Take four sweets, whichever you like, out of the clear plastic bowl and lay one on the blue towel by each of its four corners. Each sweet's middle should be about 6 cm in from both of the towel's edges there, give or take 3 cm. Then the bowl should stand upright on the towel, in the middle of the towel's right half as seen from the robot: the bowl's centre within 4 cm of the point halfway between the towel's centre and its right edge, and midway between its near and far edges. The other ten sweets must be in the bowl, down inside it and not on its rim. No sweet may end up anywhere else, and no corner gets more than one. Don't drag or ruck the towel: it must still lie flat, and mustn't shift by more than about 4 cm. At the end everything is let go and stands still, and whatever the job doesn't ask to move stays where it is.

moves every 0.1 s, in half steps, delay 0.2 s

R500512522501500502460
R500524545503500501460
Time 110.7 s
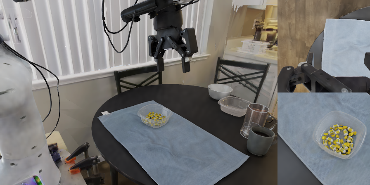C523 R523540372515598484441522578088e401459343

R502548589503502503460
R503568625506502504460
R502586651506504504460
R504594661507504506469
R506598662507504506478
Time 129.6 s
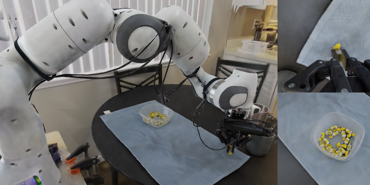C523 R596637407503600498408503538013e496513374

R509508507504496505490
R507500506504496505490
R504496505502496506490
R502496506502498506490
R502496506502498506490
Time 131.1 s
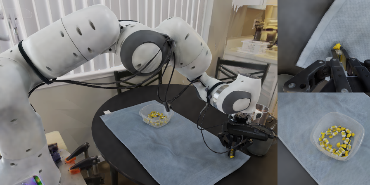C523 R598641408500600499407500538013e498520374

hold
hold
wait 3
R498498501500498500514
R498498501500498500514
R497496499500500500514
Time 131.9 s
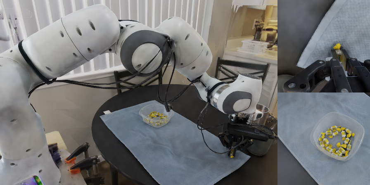C523 R598641408500600499407500538013e498520374

R499494498500500500506
R499472498
R497452499
R478428515500496500500
R454412530500494500500
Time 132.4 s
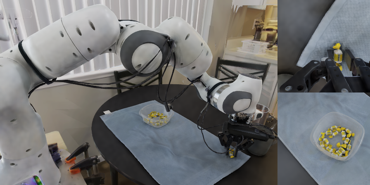C523 R598640408500600500407500537027e498519374

R408412561498488501495
R370420581496486501495
R344434596496484500500
R333446600495482498500
R329458597494482496500
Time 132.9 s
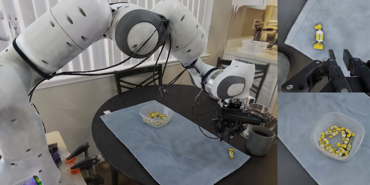C523 R590628419499600502405498531022e493508376

R331464590493482494500
R337470588495482493500
R340472586495482491500
R345476589496480491500
R350478589496480491500
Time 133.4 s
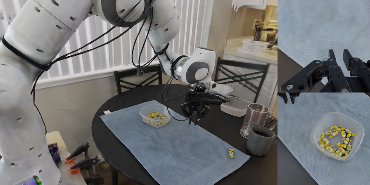C523 R563623440496600501402496519022e483493382

R353480592496482491500
R356482593498482490500
R370486586498484490500
R385488576499486492500
R416490555501488491500
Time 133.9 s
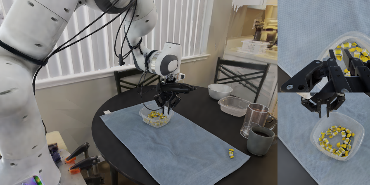C523 R531621463496600500400496504022e473486390

R442490539501490491500
R474492516501496491500
R493490503501500491500
R504490494501502491500
R506490493501502491500
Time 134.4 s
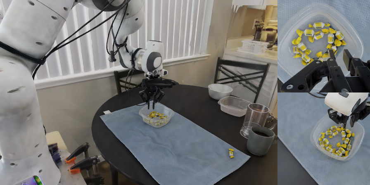C523 R516621474496600499400496495022e468484395

R506490493501502491500
R506490493501502491500
R505492492501502491500
R503492492500502494500
R502496493
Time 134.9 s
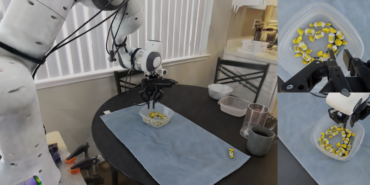C523 R516621475498600500400498495022e467484395

hold
hold
R500502504
R500502504
R501502504
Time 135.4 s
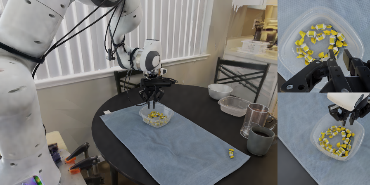C523 R516620473501600499400501496022e466482394

R503502503
R503502503
R503502503
R501502504
R501502504
R501502504
R501502504
R501502504
R501502504
R501502502
R501504502
R501504502
R501504502
R504518505
R508534505
R508556505
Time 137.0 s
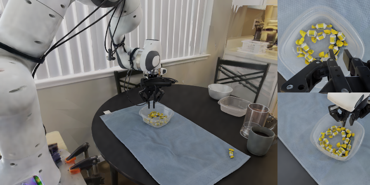C523 R516620474501600499400501496022e466483395

R508574505500498500500
R507576506
R507570506
R507556508
R507542508
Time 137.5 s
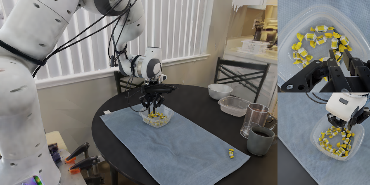C523 R517630474500600499400500495022e470488398

R507534506
R506530504
R506530504
R506530504
R506522504
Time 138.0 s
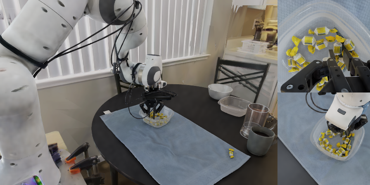C523 R517638474499600499400499495022e472494401

R505514502
R505506502
R503500501
R503500501
hold
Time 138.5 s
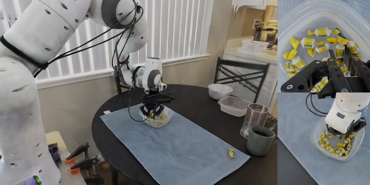C523 R517641474499600499400499495022e473496402

hold
hold
hold
hold
R499498498500500500478
R499498498500500500478
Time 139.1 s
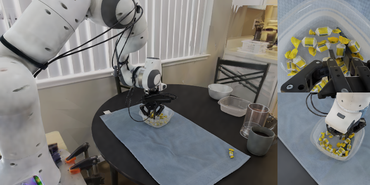C523 R517641475501600499400501495022e473496402

R499498498500500500481
R499498498500500500486
R499498498500500500486
R499498498500500500486
hold
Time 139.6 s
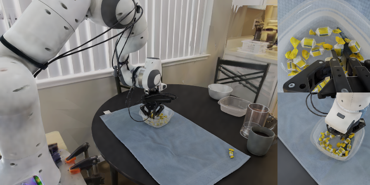C523 R518641475501600499400501495014e473496402

hold
R499480498
R499460498
R499418496500508500490
R496382491501516502490
R496364456499528503490
R494362421498536505490
R500388370497544508490
